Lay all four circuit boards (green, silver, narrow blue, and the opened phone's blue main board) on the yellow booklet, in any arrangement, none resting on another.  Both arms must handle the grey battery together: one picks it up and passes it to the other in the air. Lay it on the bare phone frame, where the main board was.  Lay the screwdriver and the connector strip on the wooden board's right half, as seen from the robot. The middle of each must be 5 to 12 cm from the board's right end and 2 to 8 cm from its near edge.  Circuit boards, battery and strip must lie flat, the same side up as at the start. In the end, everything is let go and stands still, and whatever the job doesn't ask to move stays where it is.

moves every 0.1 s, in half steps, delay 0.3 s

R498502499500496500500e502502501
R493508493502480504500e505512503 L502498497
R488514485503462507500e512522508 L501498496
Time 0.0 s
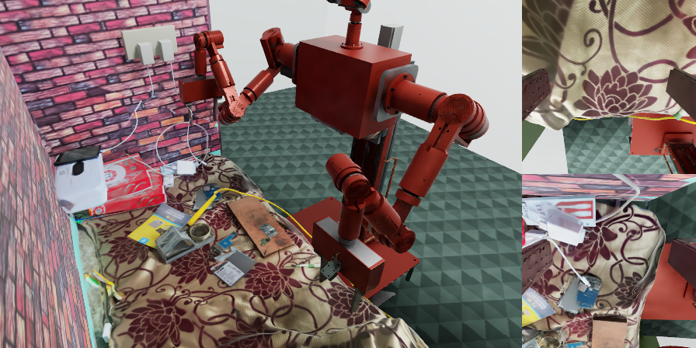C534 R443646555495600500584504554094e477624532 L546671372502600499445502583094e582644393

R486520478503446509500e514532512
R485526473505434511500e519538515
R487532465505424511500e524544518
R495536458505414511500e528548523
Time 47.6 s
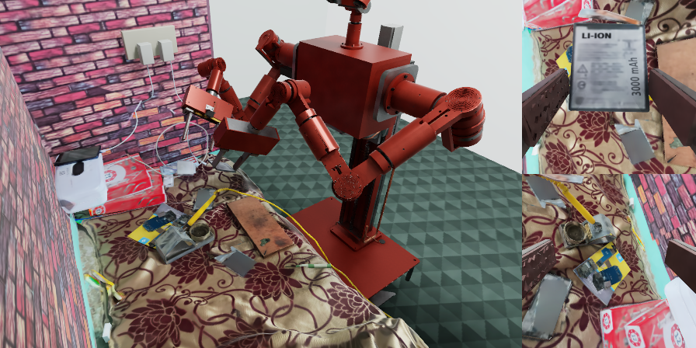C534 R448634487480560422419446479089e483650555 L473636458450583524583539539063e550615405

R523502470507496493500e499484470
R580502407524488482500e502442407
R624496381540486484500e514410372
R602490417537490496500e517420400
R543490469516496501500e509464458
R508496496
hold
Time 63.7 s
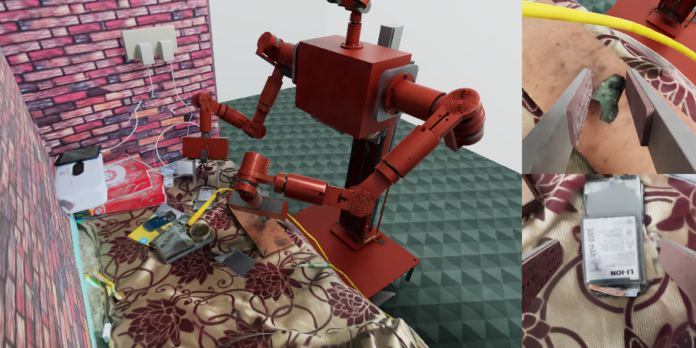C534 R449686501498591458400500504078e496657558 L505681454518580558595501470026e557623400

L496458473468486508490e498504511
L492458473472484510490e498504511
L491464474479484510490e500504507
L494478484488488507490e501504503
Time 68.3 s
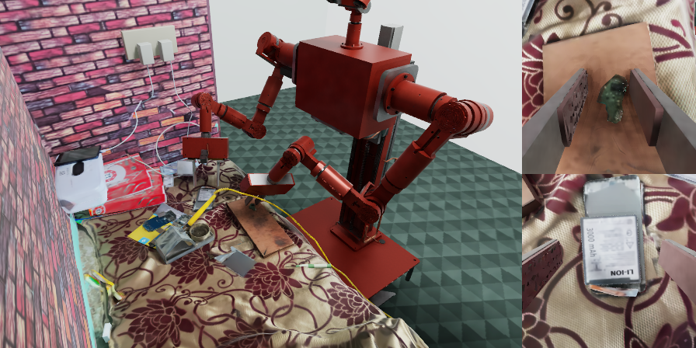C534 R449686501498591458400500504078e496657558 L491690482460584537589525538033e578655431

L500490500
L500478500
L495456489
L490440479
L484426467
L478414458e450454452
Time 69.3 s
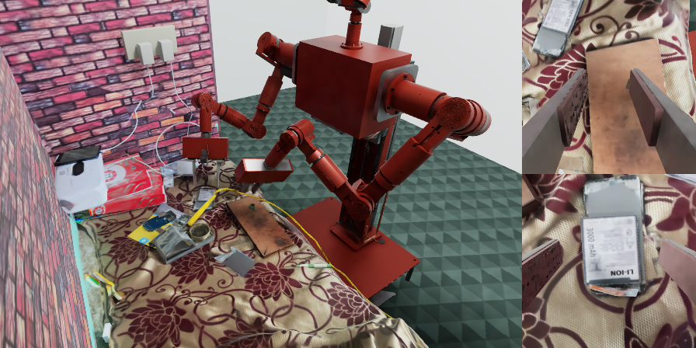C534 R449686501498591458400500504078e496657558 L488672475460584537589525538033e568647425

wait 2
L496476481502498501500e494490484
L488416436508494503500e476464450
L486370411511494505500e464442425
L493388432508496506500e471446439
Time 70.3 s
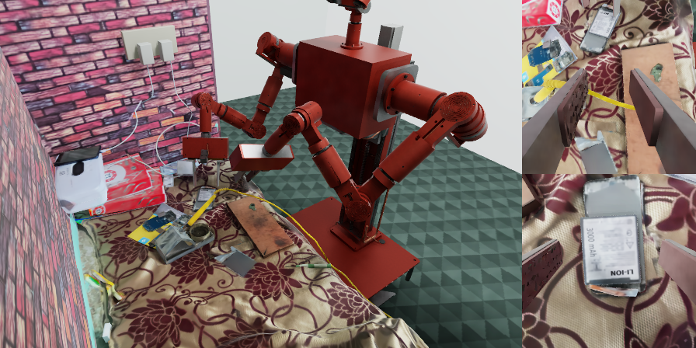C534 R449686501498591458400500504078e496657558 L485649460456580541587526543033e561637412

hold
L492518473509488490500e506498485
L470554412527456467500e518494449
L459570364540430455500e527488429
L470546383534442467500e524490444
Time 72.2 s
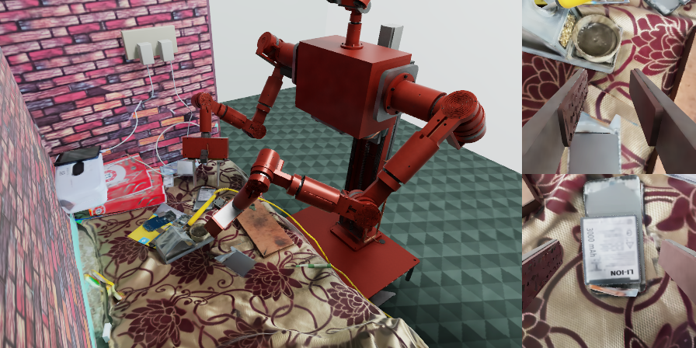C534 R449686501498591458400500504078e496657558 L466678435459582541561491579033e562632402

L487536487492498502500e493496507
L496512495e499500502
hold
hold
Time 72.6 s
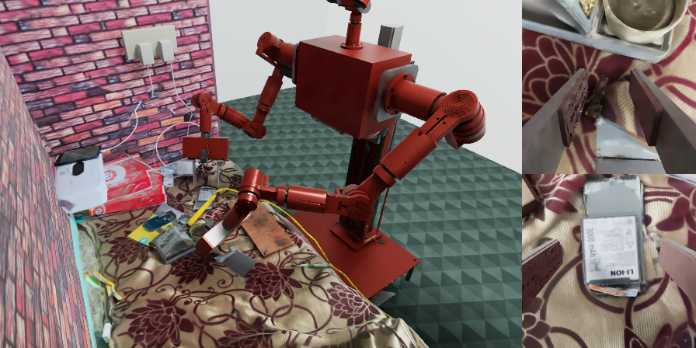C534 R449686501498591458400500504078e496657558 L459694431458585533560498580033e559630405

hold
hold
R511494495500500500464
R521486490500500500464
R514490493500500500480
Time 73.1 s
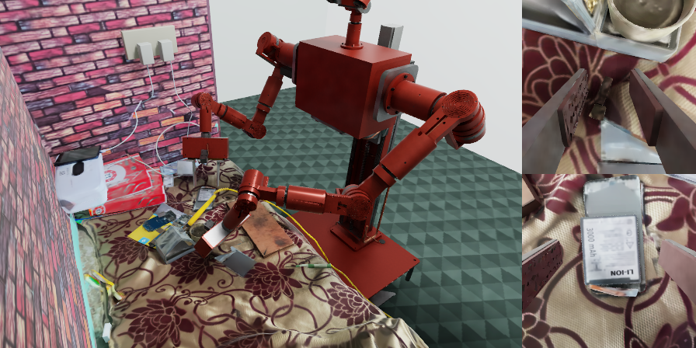C534 R449686501498591458400500504078e496657558 L459694430458585532560500580033e559630406

R504498498500500500495
hold
hold
hold
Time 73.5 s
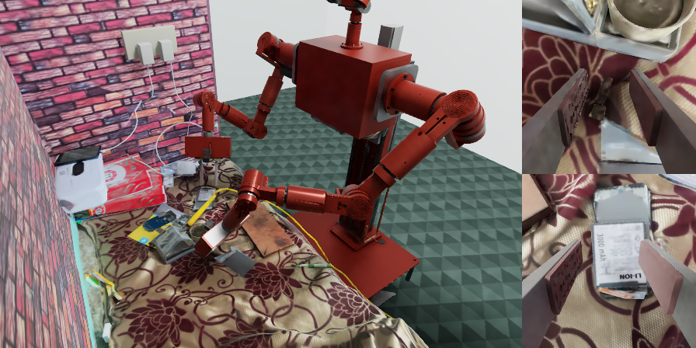C534 R452684500498591458400500504045e497657557 L459694430458585532560500580033e559630406

R506506492496498499500e509506508
R528516469484498502500e533520530
R560520447471496504500e565534554
R592514435460496499500e586538570
R613500436458498491500e591530573
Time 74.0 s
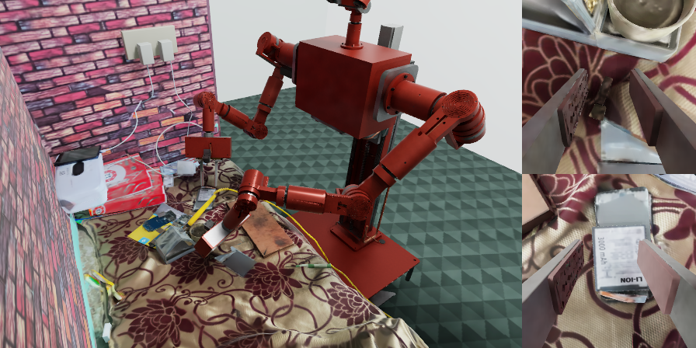C534 R453684498498589455400500504043e500658559 L459694430458585532560500580033e559630406

R606488451463498487500e578518563
R570486472476500489500e550508541
R528494490492500494500e520502516
R504500498
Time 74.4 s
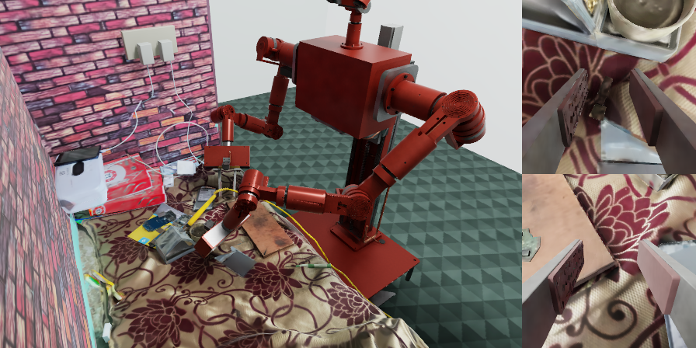C534 R472685484501573431400503502043e515664572 L459694430458585532560500580033e559630406

hold
hold
hold
R526512491499500504500e522502515
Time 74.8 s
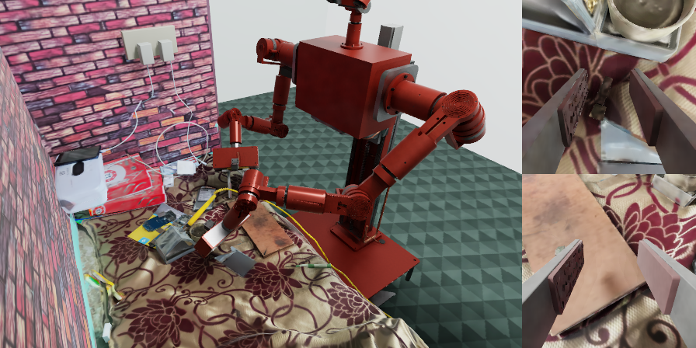C534 R479684482504568427400507501043e522665577 L459694430458585532560500580033e559630406

R576534477499496512500e555502537
R589534476499492512500e558500539
R549516488499494504500e527500518
R509504497
R500500500
hold
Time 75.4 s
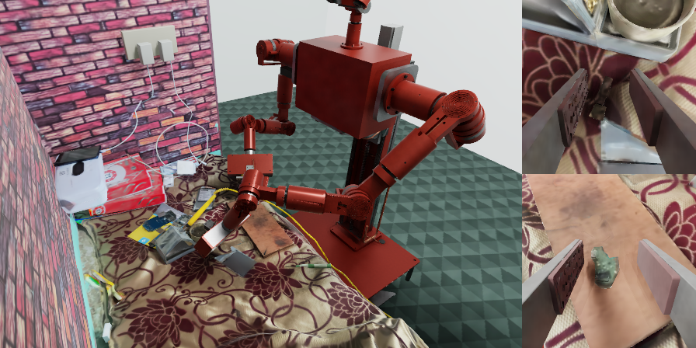C534 R492689478502567426400501497043e529666582 L459694430458585532560500580033e559630406

hold
R499502502500496500500
R499504502500492500500
R497504501500492500500
R499504502500492500500
R499504502502492501500
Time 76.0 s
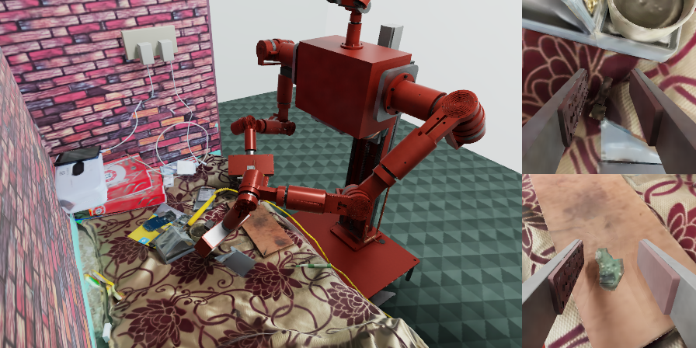C534 R492690478503567426400501496043e528666582 L459694430458585532560500580033e559630406

R500504500e477504509
R500504500e485504512
R500506500
R500504500
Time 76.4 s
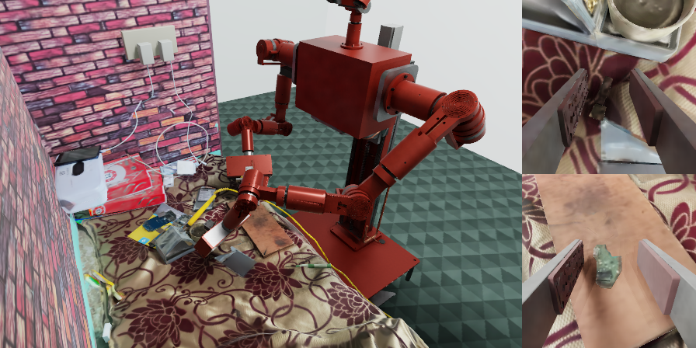C534 R492691478507568427400500491043e525666582 L459694430458585532560500580033e559630406

R500504500
R500504500
R500504500
R499506502
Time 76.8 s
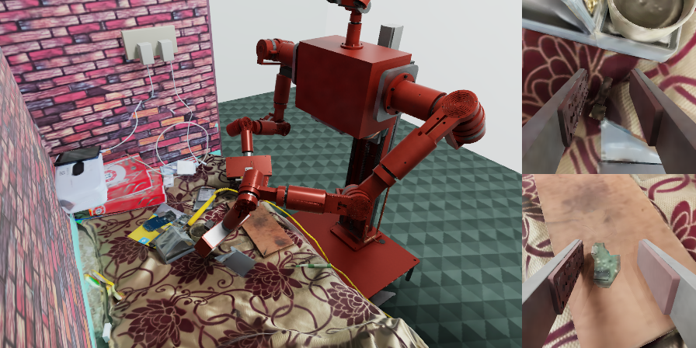C534 R491691478507568427400500491043e523666583 L459694430458585532560500580033e559630406

R501506503
R502504501
R500500500
hold
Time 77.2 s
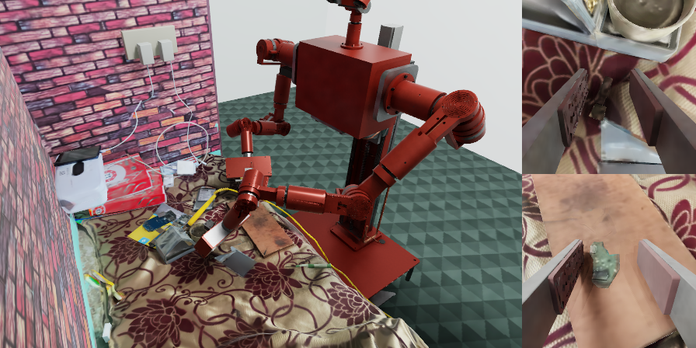C534 R491692478507567426400500491043e523666584 L459694430458585532560500580033e559630406

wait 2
R500498500
R500496500
R500498500500500500468
R500498500500500500467
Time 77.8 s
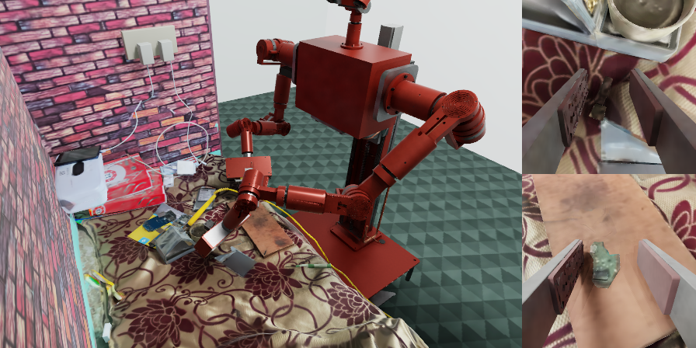C534 R491692478507567426400500491043e523666584 L459694430458585532560500580033e559630406

R500498500500500500483
R500498500500500500489
R500500500500500500489
R500500500500500500489
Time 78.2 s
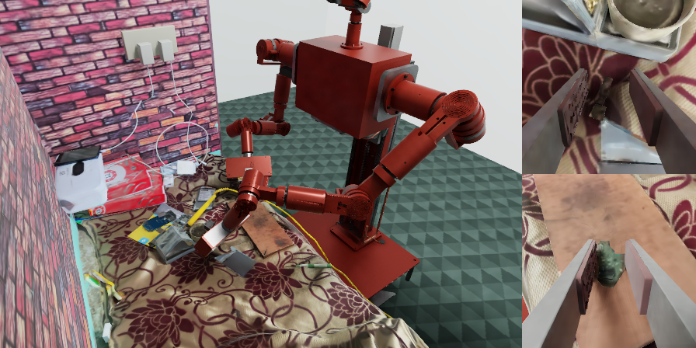C534 R491692478507567427400500490022e523666584 L459694430458585532560500580033e559630406

R500486500
R500476500
R481462497
R462450496
R438440495
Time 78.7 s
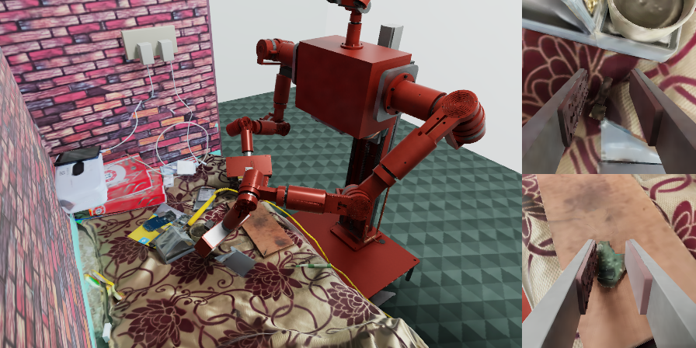C534 R492691478507568427401500490022e522666583 L459694430458585532560500580033e559630406

R425436493
R421436492
R420436494
R420434494
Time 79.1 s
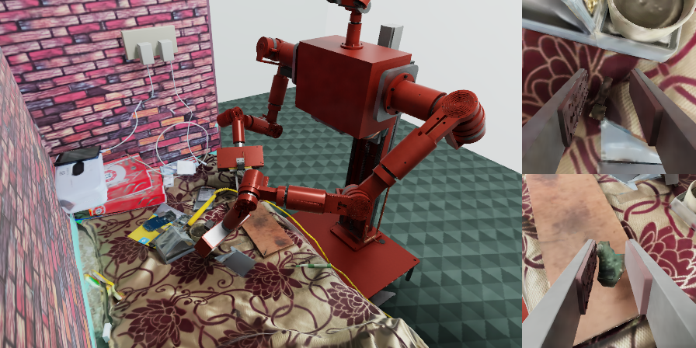C534 R482680477507568427401500490022e512665576 L459694430458585532560500580033e559630406

R420436494
R455462496
R489490498
hold
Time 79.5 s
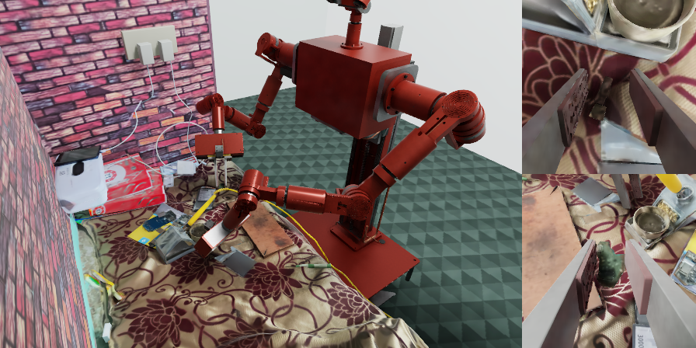C534 R465666476507568427401500490022e495660567 L459694430458585532560500580033e559630406

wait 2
R496500495500502500490e501500498
R477506480499510497490e496496492
R456514461500518493490e490492486
R438522446500526490490e485486480
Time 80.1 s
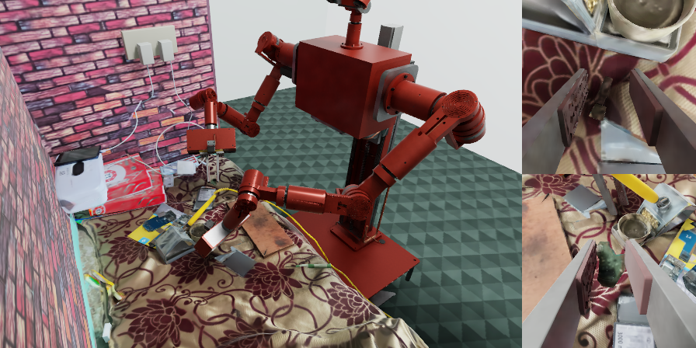C534 R460663476507568427400500491022e489658564 L459694430458585532560500580033e559630406

R423530436500532490490e481482475
R411540432503536492490e477478470
R405544433503536495490e475474466
R402548438502536497490e476472467
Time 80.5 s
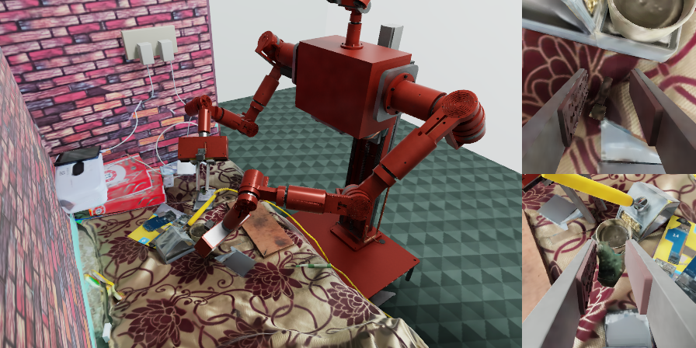C534 R450667466499567426400506507022e487656561 L459694430458585532560500580033e559630406

R403552447503538499490e476470467
R408552454504536505490e477470470
R414546463503530509490e479470471
R423538472500526510490e482472473
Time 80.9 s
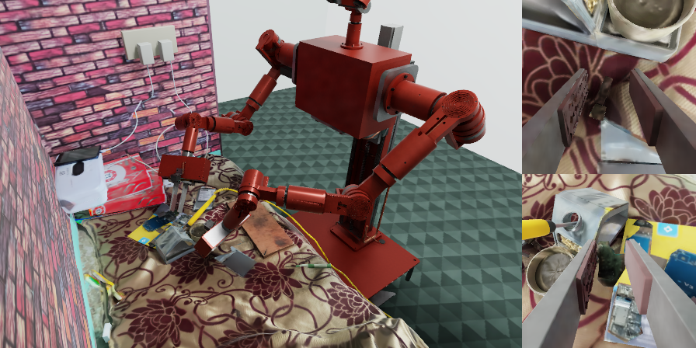C534 R429678453481569431407510535022e482650555 L459694430458585532560500580033e559630406

R434530480500520510490e484474477
R448522487500514510490e486478481
R462514491500510507490e492484487
R479508495499506504490e496490492
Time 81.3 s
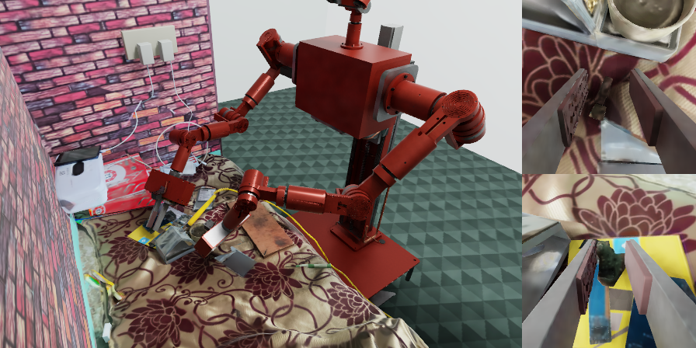C534 R411688446463569438417504555022e478644549 L459694430458585532560500580033e559630406

R492500497e499498497
hold
hold
hold
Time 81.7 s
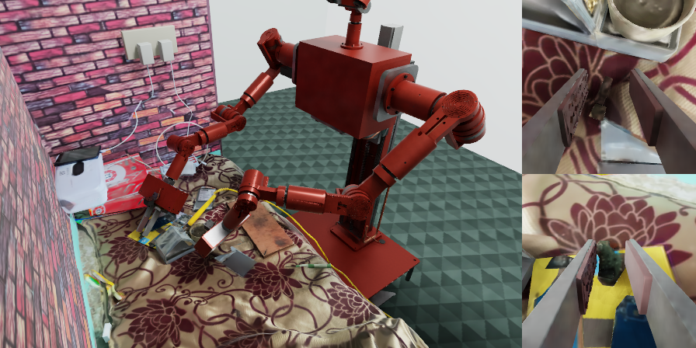C534 R404691444455567441420501561022e476641546 L459694430458585532560500580033e559630406

hold
R498510506500502500490
R495518514502506501490
R497520515
R500518507
R501514503
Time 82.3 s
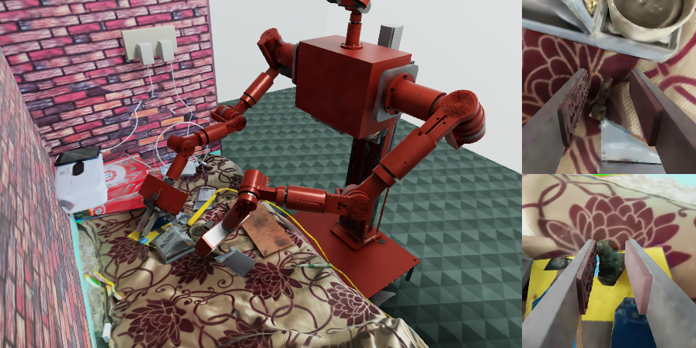C534 R404692445454567441421500562022e477641546 L459694430458585532560500580033e559630406

R500508500500502500514
R500502500500502500507
hold
hold
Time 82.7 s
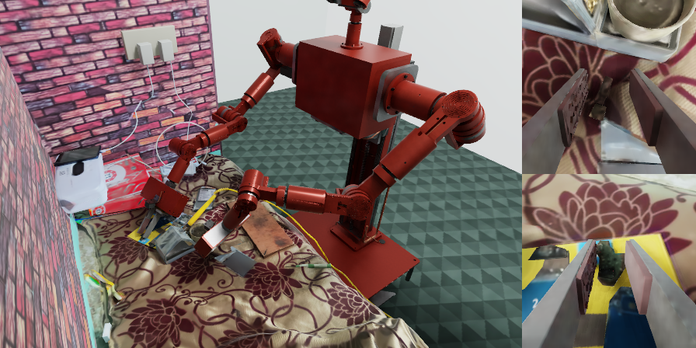C534 R403695446453567443422500563026e477642547 L459694430458585532560500580033e559630406

hold
hold
hold
R500488500
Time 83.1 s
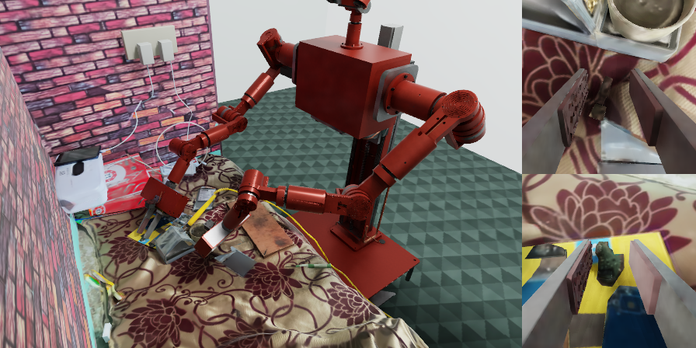C534 R403695446453567443423500563029e477642547 L459694430458585532560500580033e559630406

R500476500
R508462517505498496509
R517452536510496492509
R509472523505498496500
R501494506
hold
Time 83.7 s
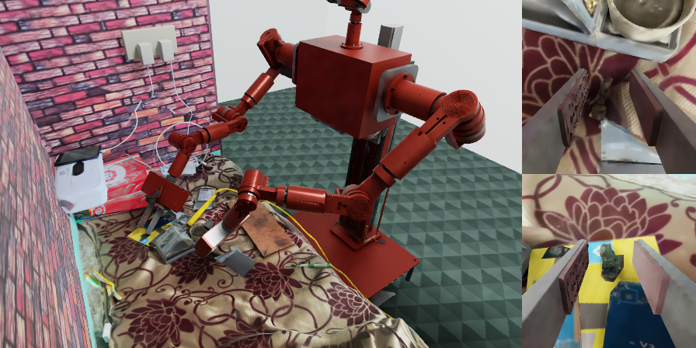C534 R405689448455570444422500562036e477643547 L459694430458585532560500580033e559630406

hold
hold
L499502497501502498500
L499502497
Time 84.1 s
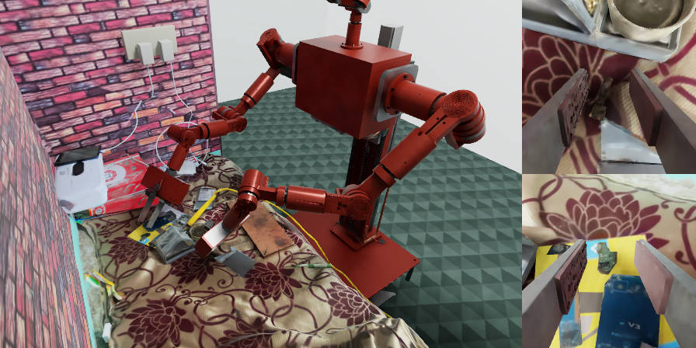C534 R406686450456571445422500563038e477643548 L459694430458585532560500580033e559630406

L499502497500502500500
L501502496500504500500
L501502496e498488484
L499502497500502500500e500486483
L499502497500504500500
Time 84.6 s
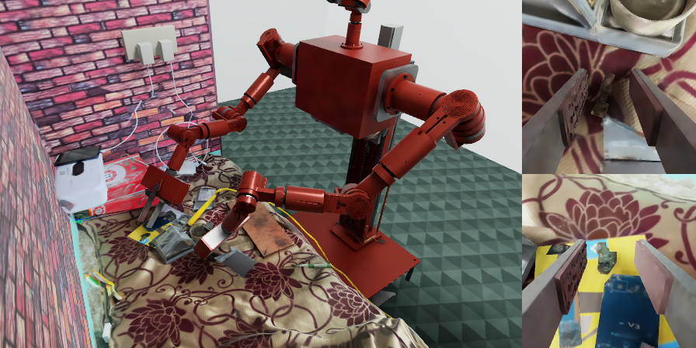C534 R405686450456571445422500563038e477643548 L459695429459585532561500579033e558629405

L499502497
L499502497500502500500
L501502496
L501502498
